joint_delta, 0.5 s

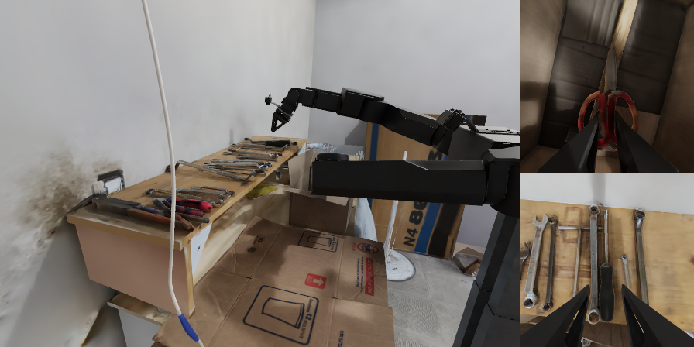R joints -106 35 95 -54 -96 -13 70, 670 -304 363, 51 6 -86, 11 -99 0, 46. L joints 81 9 -110 68 91 -1 -47, 422 -211 48, 5 -39 -92, -98 -20 4, 21. Camera 288 771 529, 37 -87 -32, -92 -39 0

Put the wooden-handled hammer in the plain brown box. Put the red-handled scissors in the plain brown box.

R501501499500495501499502 L497505497492480500499479
